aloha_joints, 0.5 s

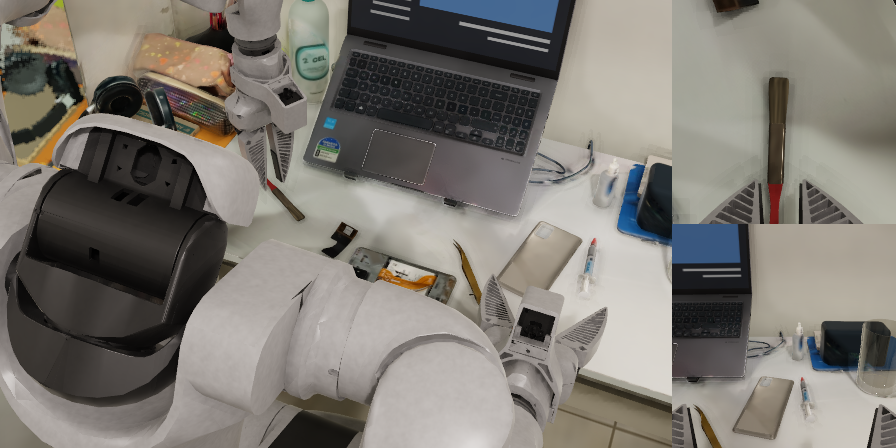R joints -142 3 8 -166 4 -24 8, 360 -248 184, 94 3 -35, 2 -100 -1, 119. L joints -29 34 130 -70 -22 -5 -61, 571 217 32, -3 -5 -100, -85 52 0, 25. Camera -361 -288 1009, 64 27 -72, 39 -92 0
[-0.512, 0.598, 2.264, -1.215, -0.390, -0.087, -1.070, 0.20, -2.484, 0.058, 0.138, -2.894, 0.076, -0.419, 0.131, 0.99]

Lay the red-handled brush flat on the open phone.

[-0.499, 0.573, 2.266, -1.201, -0.383, -0.102, -1.065, 0.20, -2.484, 0.058, 0.138, -2.894, 0.076, -0.419, 0.131, 0.99]
